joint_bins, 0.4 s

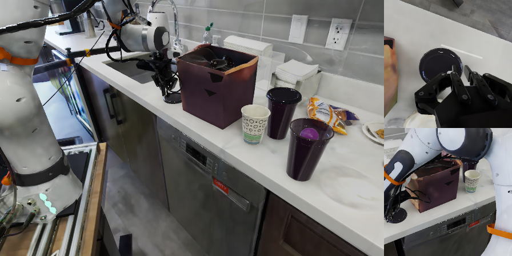R joints 25 27 26 -117 -20 142 19, 382 462 18, 0 1 -100, -70 71 0, 25. Camera 300 -537 478, 16 82 -55, 97 -22 -4

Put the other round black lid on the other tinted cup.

128 128 128 128 129 126 127 0
